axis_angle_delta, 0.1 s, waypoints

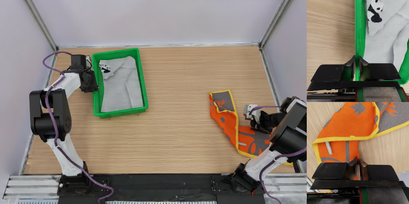R 240 -415 22, 26 51 -82, 95 -29 12, 9. L 442 308 51, 53 -3 -85, 17 -98 14, 12. Camera -165 10 954, 50 2 -86, -1 -100 -2

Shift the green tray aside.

right position: -3.1 0.1 -0.7; rotation: -0.17 0.97 0.16 7.4; gripper: 0.0
left position: 0.8 1.0 0.6; rotation: -0.03 -0.84 0.55 5.2; gripper: 0.0
